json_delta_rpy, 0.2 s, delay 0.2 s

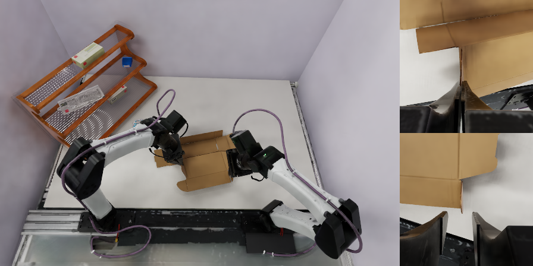R 174 -171 103, 37 23 -90, 28 -95 -13, 32. L 217 36 86, 12 -31 -94, 23 -91 33, 2. Camera -184 1 969, 52 -4 -85, 0 -100 5

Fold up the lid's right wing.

{"right": {"position": {"x": 1.5, "y": 1.6, "z": -5.5}, "rotation": {"roll": -0.2, "pitch": -0.3, "yaw": 0.0}, "grip": 0.35}, "left": {"grip": 0.00}}
